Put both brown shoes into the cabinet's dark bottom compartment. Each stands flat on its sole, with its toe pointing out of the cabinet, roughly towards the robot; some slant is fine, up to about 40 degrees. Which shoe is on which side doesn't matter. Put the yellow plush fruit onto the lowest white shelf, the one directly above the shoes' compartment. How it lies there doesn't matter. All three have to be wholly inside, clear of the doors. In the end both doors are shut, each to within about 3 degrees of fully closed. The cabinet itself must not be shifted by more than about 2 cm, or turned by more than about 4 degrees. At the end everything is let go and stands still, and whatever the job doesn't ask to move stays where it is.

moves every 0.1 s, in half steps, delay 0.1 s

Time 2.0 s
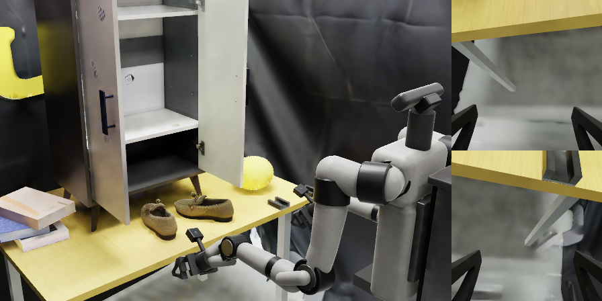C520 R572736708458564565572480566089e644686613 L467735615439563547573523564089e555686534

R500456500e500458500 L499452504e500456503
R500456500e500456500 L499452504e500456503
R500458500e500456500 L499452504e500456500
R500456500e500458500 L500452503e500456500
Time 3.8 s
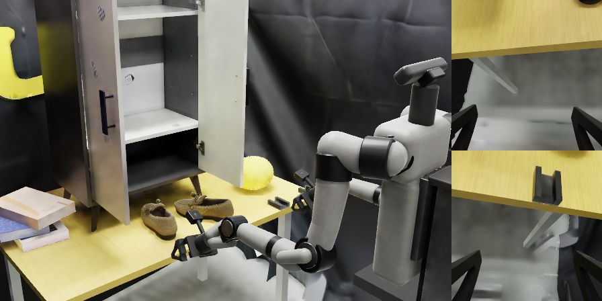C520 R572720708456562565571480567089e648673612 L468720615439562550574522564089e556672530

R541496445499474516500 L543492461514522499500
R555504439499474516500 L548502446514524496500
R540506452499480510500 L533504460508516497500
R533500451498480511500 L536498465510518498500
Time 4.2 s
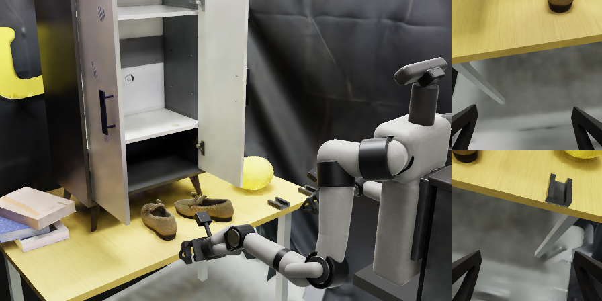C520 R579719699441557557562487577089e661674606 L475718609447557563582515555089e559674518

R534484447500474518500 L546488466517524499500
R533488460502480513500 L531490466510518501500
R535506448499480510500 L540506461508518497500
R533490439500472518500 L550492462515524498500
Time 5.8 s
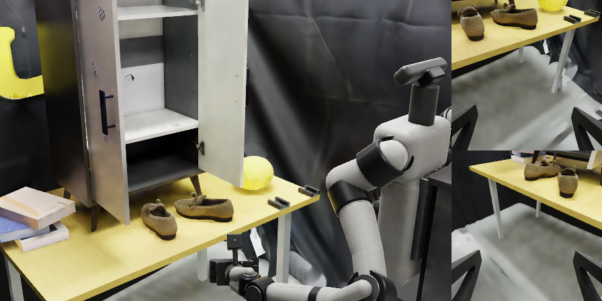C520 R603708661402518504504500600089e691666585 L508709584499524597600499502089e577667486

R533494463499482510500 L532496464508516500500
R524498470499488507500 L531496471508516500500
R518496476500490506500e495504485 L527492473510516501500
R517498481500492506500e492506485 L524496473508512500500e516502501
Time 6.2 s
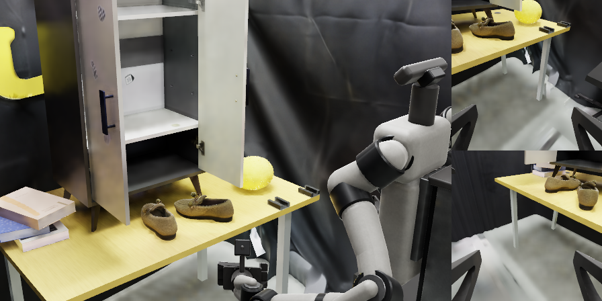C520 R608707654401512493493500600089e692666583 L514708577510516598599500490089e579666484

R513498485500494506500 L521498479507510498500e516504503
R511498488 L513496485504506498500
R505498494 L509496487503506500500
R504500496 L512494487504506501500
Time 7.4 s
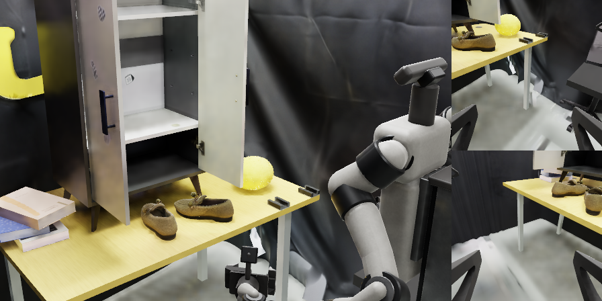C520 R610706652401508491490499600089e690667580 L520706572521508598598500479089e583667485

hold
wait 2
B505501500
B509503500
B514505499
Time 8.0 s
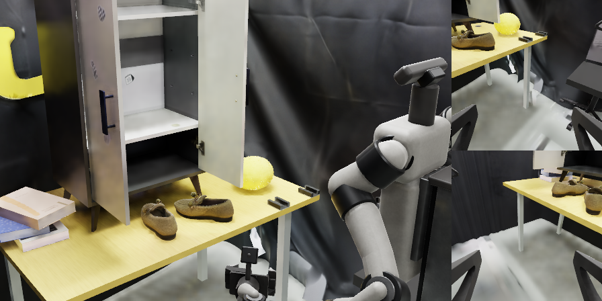C520 R610706652401509491490500600089e689667581 L520707572521509597598500479089e582667485

B517506499
B518507499
B518507499
B518507499
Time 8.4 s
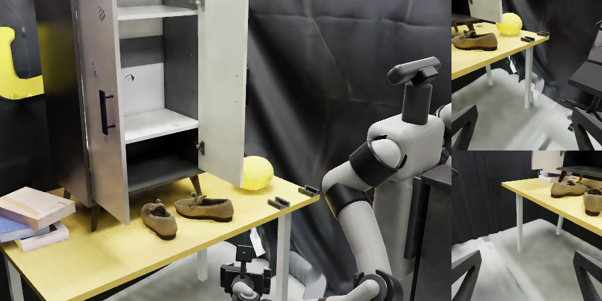C520 R606706655401509491491500600089e685667583 L516707574521509597598500479089e579667487

B518507499
B518507499
B518507499
B518507499
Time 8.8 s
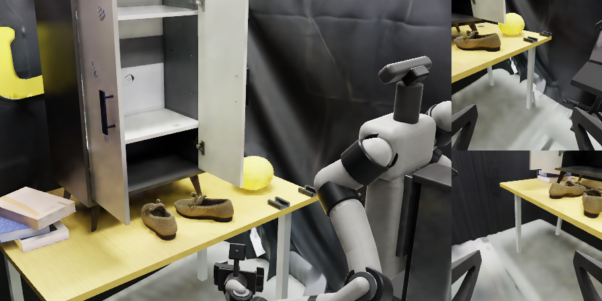C520 R602706657401509491491500600089e682667584 L512707576521509597598500479089e575667490

B518507499
B518507499
B518507498
B518507498
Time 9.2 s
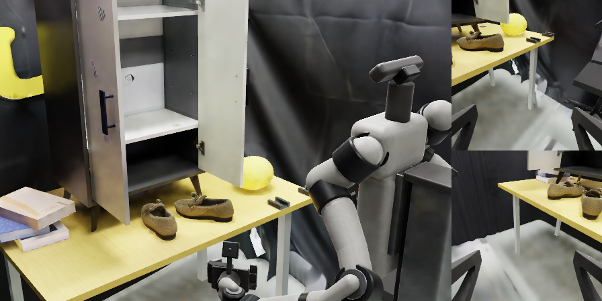C520 R598706659401509491491500600089e677667587 L507707579521509597598500479089e570667492

B518506498
B518506499
B518506499
B518507499
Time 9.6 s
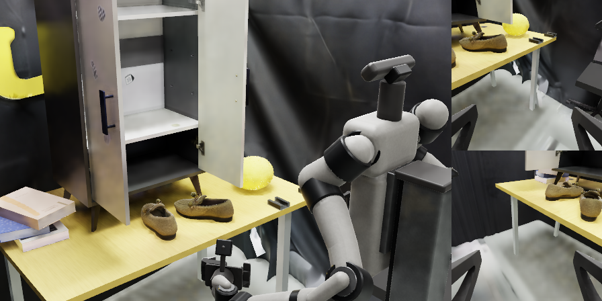C520 R594706662401509491491500600089e672667589 L503707582522509597598500478089e565667495

B518507499
B518507499
B518507499
B518507499
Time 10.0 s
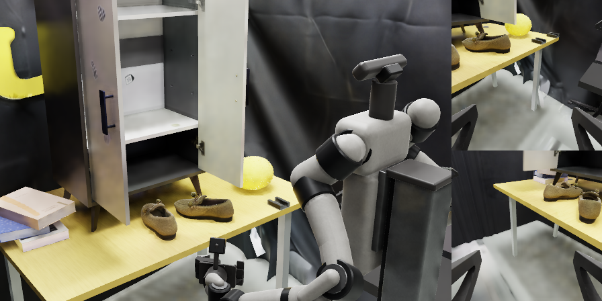C520 R590706664401509492491500600089e668667591 L499707585522509597598500478089e561667497

B518507498
B518507498
B518507498
B518507499
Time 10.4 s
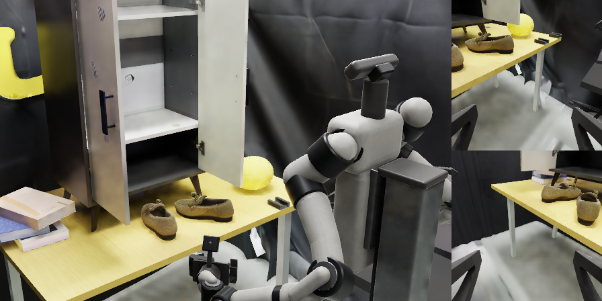C520 R586706666401509492492500600089e664667593 L495707587522509597597500478089e557667500

B518507499
B518507499
B518507499
B518507499
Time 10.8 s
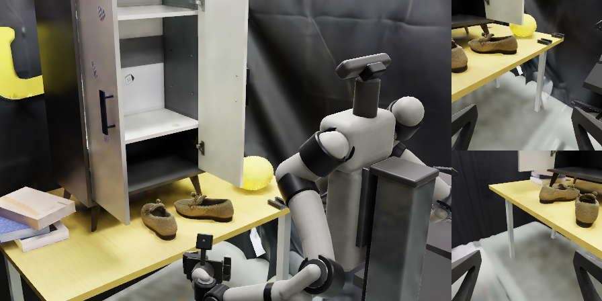C520 R581706669401509492492500600089e660667596 L490707590522509597597500478089e551667502

B518507498
B517506498
B517506499
B517507499
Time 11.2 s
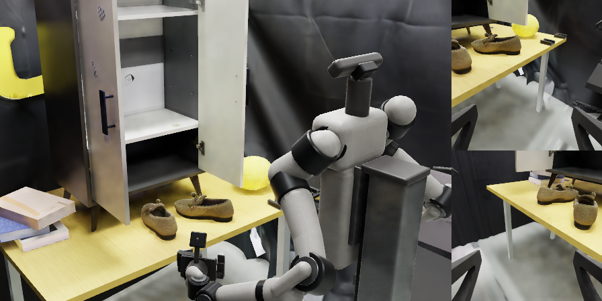C520 R577706672401509492492500600089e655667598 L486707593523509597597500477089e547667505

B518507499
B518507499
B518507499
B518507498
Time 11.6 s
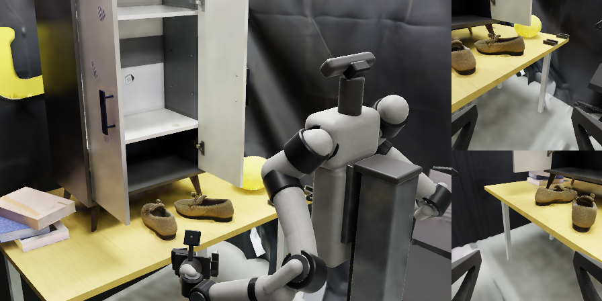C520 R573706674401509493493500600089e651667600 L482707595523509597597500477089e543667507

B518507498
B518507499
B518507499
B518507499
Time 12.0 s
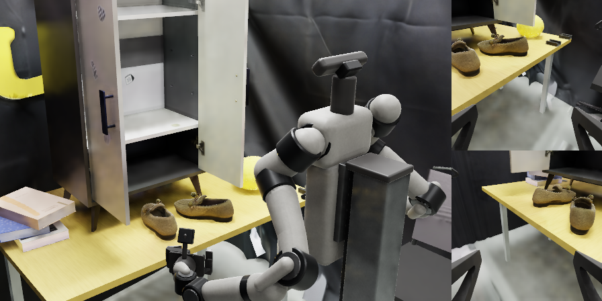C520 R569706676401509493493500600089e647667602 L477707598523509597597500477089e538667510

B518507498
B518507499
B518507499
B518507499
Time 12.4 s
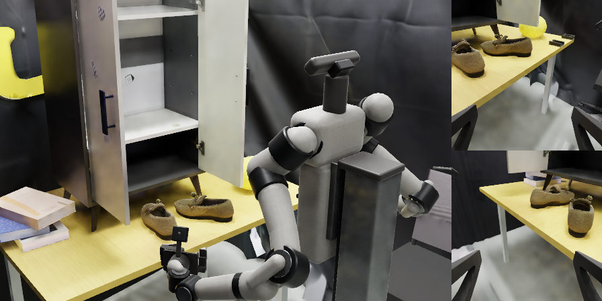C520 R565706679401509493493500600089e643667605 L473707601523509597597500477089e534667512

B518506499
B518506498
B518506498
B518507498
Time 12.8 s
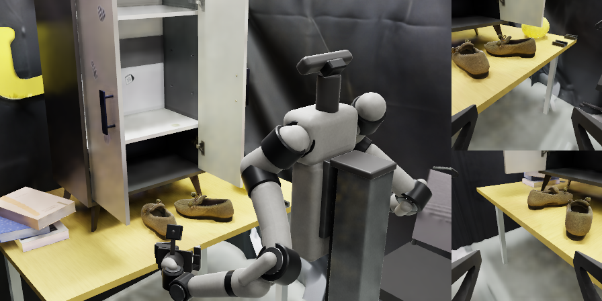C520 R561706681401509493493500600089e638667607 L469707604524509597597500476089e529667515

B518507499
B518507499
B518507499
B518507499
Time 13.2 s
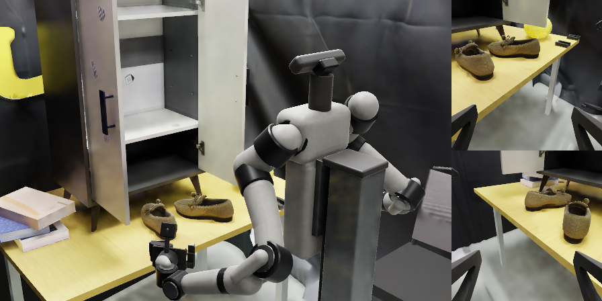C520 R557706684401509494494500600089e634667609 L465707606524509597597500476089e525667518

B518507499
B518507499
B518507499
B518507499
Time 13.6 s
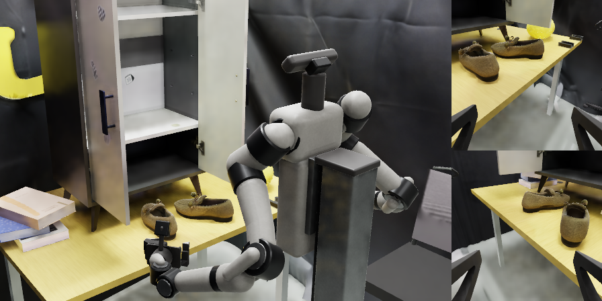C520 R553706686401509494494500600089e630667612 L460707609524509597597500476089e520667520

B518507498
B518507498
B518507499
B518507499
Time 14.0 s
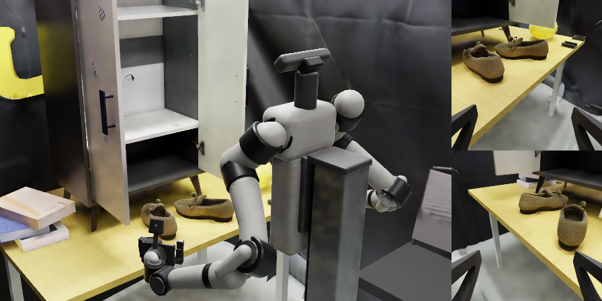C520 R549706689401509494494500600089e626667614 L456707612524509597597500475089e516667523

B518507499
B518507499
B518507499
B518507498
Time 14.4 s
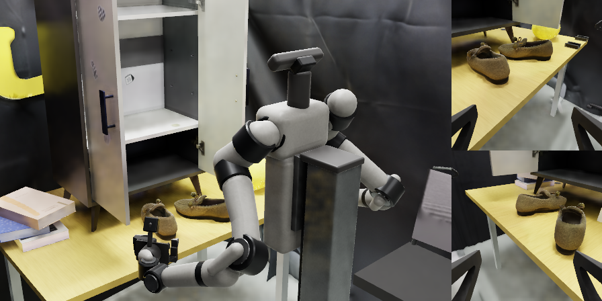C520 R545706691401509494494500600089e621667616 L452707614525509596597500475089e511667525

B518506498
B518506499
B518507499
B517507499
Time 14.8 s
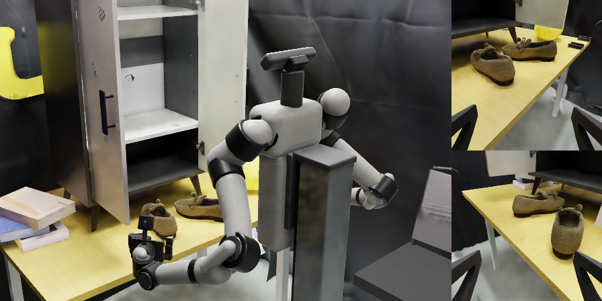C520 R541706694401509495495500600089e617667619 L448707617525509596597500475089e507667528

B517507499
B518507498
B518507498
B518507499
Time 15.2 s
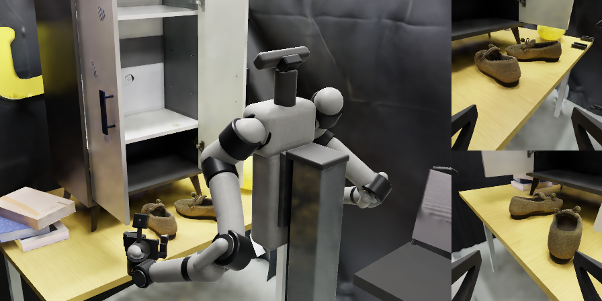C520 R537706697400509495495500600089e613667621 L444707620525509596597500475089e502667531

B518507499
B518507499
B518507499
B518507498
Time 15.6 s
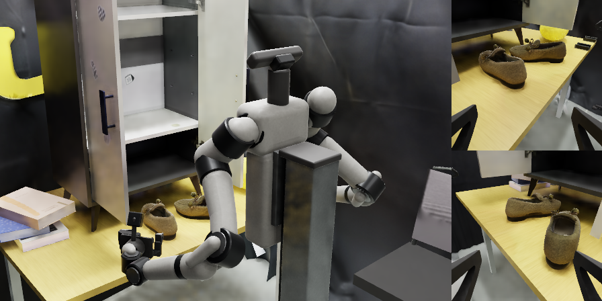C520 R533706699400509495495500600089e609667623 L439707623525509596597500474089e498667533

B518507498
B518507499
B518507499
B518506499
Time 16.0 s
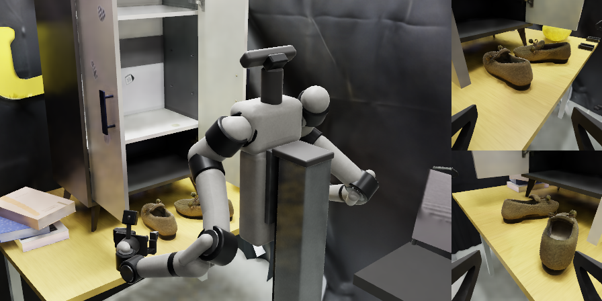C520 R529706702400509495495500600089e605667626 L435707626526509596597500474089e494667536

B513505499
B508503499
hold
hold
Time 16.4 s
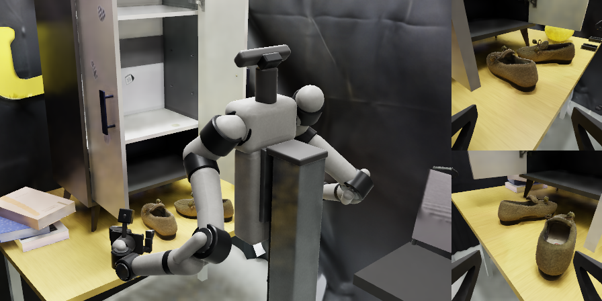C520 R527706703400509496496500600089e602667627 L433707627526509596597500474089e491667538

hold
hold
R477506497499498492462
R454512494501498483462
R435512491503498477476
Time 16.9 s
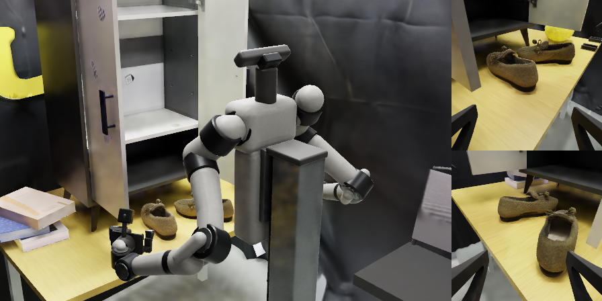C520 R523708703401515496496501600055e602667628 L433707628526509596597500474089e491667538

R429514489503496474500
R441508494503496480500
R441508497503496477500
R436514497504498470500
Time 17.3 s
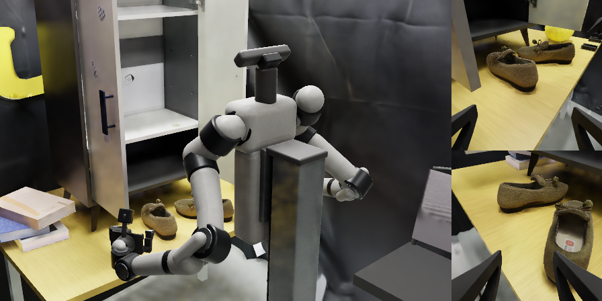C520 R512712701405530494494501600049e602667630 L432707628526509596597500474089e491667538

R448502497503496480500e492502527
R455498505505498478500
R447508506504500470500
R441496504505498468500
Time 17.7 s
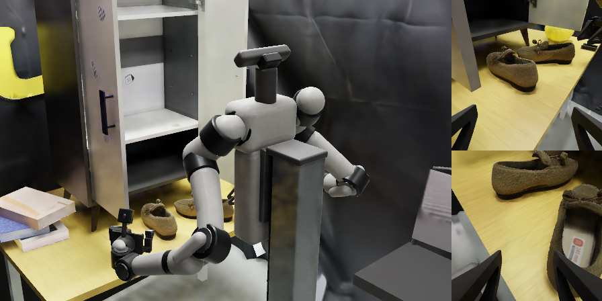C520 R500716699414551492493504600049e600667638 L433707628526509596597500474089e491667538

R455490521507498465500
R469488526507500465500
R474484526508500468500
R487480533509502466500e480470586
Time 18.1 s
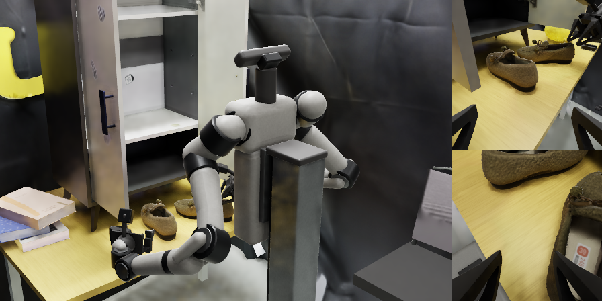C520 R493717701430571493494504600049e596665652 L433707628526509596597500474089e490667538

R493476538507502465500e476462591
R496470543509502466500
R501470544509502466500
R504476539507502465500
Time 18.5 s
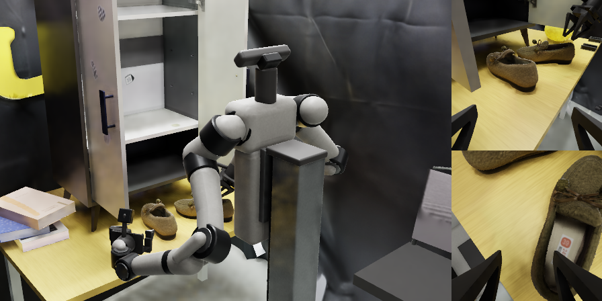C520 R492713707450586497496502600049e589659668 L433707628526509596597500474089e490667538

R506478541506504464500
R503478535506504474500
R496478530505502484500
R497490513502500488500
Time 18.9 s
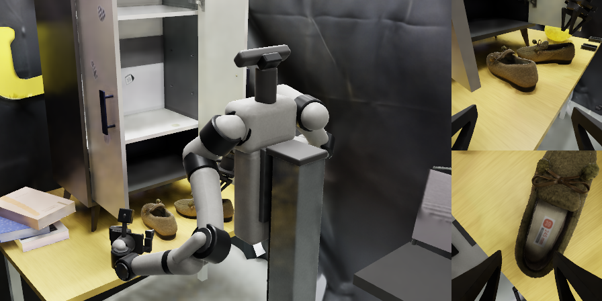C520 R493710713469595500499499600049e582653679 L432707628526509596597500474089e490667538

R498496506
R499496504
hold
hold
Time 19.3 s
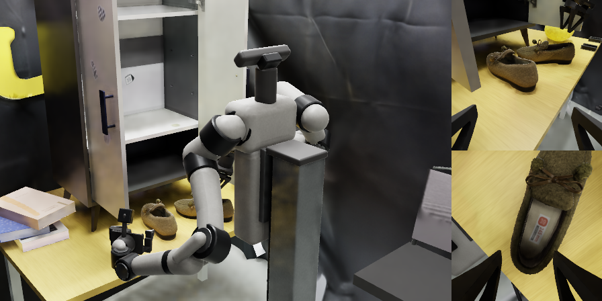C520 R493710714471596500499499600049e579652681 L432707628526509596597500474089e490667538

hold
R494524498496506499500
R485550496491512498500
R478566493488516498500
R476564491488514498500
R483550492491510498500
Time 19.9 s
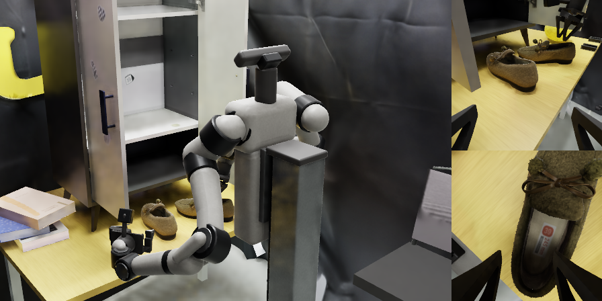C520 R490721714473596496508507599049e574656679 L432707628526509596597500474089e490667538

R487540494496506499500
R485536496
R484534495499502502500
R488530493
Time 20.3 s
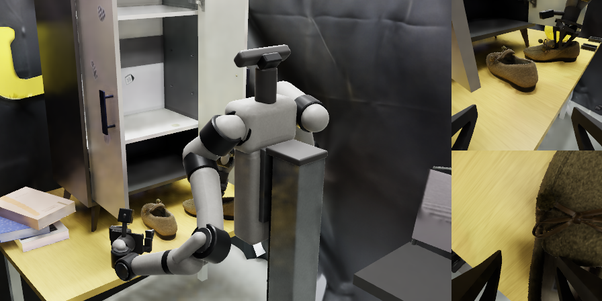C520 R488727714474596495513509599049e569659677 L433707628526509596596500473089e490667538

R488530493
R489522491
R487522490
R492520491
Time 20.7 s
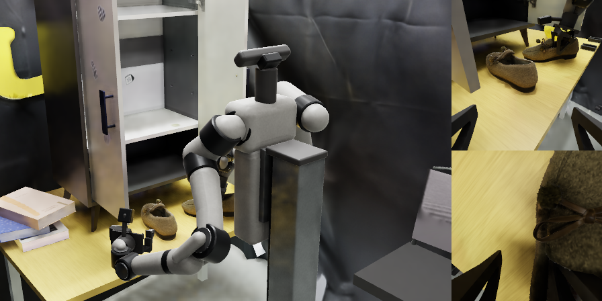C520 R487731714474596495514509599049e567661676 L433707628526509596596500473089e490667538

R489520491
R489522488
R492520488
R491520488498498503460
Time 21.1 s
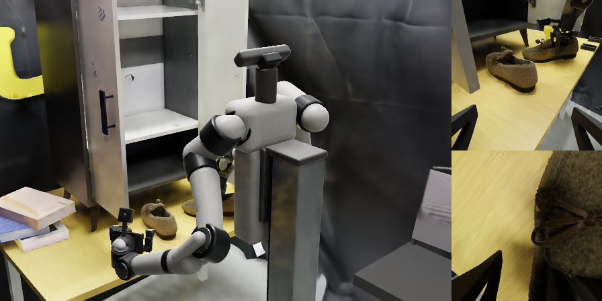C520 R487732714474596495514509599048e566661675 L433706628527509596596500473089e490667538

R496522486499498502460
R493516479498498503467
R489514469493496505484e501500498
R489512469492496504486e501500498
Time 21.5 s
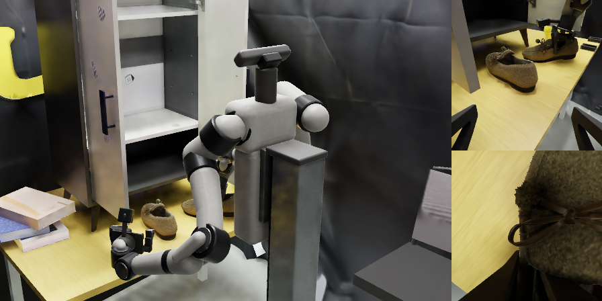C520 R488733717474597499515505599014e566661675 L433706628527509596596500473089e490667538

R490510471493494502487
R490510471493496502487
R490510471492496504490
R490510471492496504490
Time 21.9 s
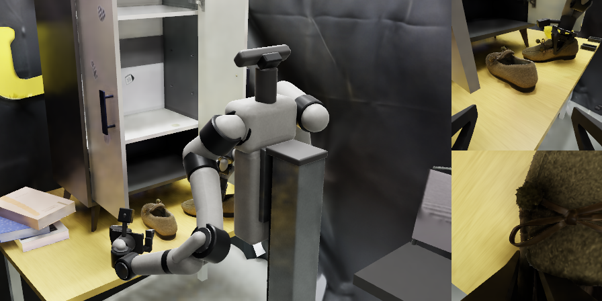C520 R488733717474597499515505599013e566661676 L433706628527509596596500473089e490667538

R490510471492496504490
R490510471492496504490
R490510471492496504490
R490510471492496504490
R490510471492496504490
R490510471492496504490
R490510471492496504490
R490510471492496504490
R490510471492496504490
R490510471492496504490
R491510473493496502490
R491510473493498502490
R494508475493498502490
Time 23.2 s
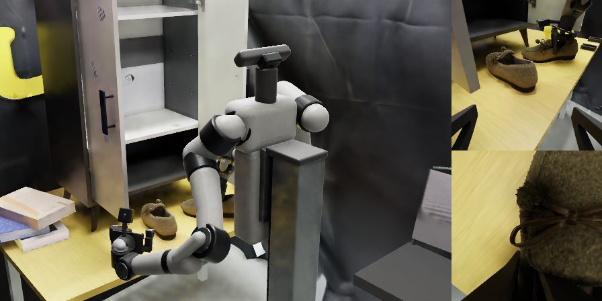C520 R487733717474596499514505599013e566661675 L433706628527509596596500473089e490667538

R496508476493498502490
R496508476494498501490
R497508478494498501490
R497508478494498501490
R496508479494498501490
R496508479494498501490
R496508479494498501490
R498508480494498501490
R498508480494498501490
R498508480494498501490
R498508480494498501490
R498508480494498501490
R498508480494498501490
R498508480494498501490
R498508480494498501490
R496506482494498501490
R496478476494496501490
R492452471494494501490
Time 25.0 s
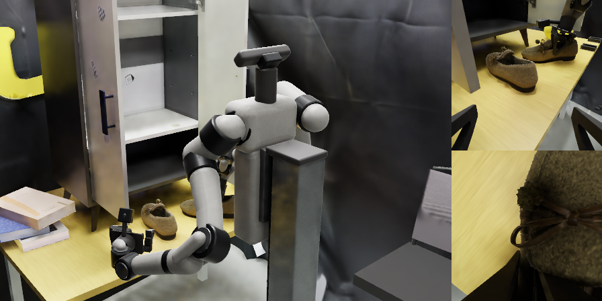C520 R487732715473596498513506599013e567660676 L433706628527509596596500473089e490667538

R494432469496486499490
R501422498504482498490
R504414527511482499490
R502412530514478501490 Le511508512
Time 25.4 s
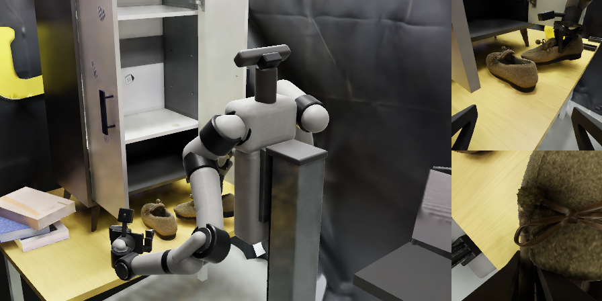C520 R484722703474595485499515599012e569655680 L433706628526509596596500474089e491668538

R500414513510472500490 Le513510513
R503440512508480499490
R498450519510480503490
R499454507508472503490
